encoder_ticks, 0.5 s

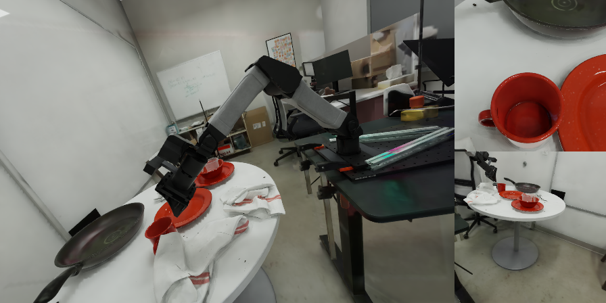R joints 22 134 102 -7 14 11, 574 190 120, 79 4 -61, 6 -100 1, 30. Camera 280 567 391, 22 -93 -30, -94 -12 -30
2293,3578,3210,1969,2212,2174,30

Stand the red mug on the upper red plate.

2262,3557,3181,2031,2205,2146,30
